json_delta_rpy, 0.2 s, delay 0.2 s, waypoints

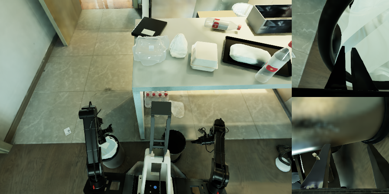R 281 -308 175, -3 91 -40, 14 -40 -91, 44. L 233 400 315, 1 0 -100, -88 -48 0, 5. Camera -112 43 1477, 54 4 -84, 5 -100 -1

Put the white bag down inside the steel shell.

{"right": {"position": {"x": 0.1, "y": 0.0, "z": 0.2}, "rotation": {"roll": 0.0, "pitch": 0.2, "yaw": 0.0}, "grip": 0.45}, "left": {"position": {"x": 0.5, "y": -0.6, "z": -15.1}, "rotation": {"roll": -0.6, "pitch": 0.4, "yaw": -0.1}, "grip": 0.00}}
